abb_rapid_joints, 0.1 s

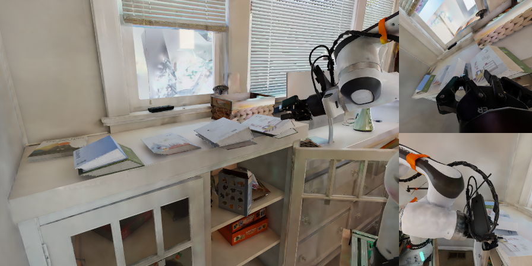R joints -17 -42 -35 -160 87 155 93, 363 -312 104, 94 -11 -32, -29 -77 -57, 52. Camera 127 547 277, 55 -79 -27, -82 -57 -3
MoveAbsJ [-16.9,-41.5,-34.8,-160.0,87.4,155.0,92.7], vmax, fine, tool0;
g_MoveTo 52.0;

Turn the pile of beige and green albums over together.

MoveAbsJ [-16.8,-42.1,-42.4,-164.5,112.2,153.0,91.7], vmax, fine, tool0;
g_MoveTo 80.9;
